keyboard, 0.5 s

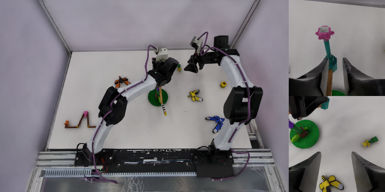R 211 759 602, -80 49 35, 45 8 89, 55. L 48 808 633, -17 38 91, 98 4 17, 24. Camera 968, -3 88 48, 100 3 0

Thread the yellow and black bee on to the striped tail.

R> d50 f26 s8 k7 e10 l6 L> d2 r25 s9 x1
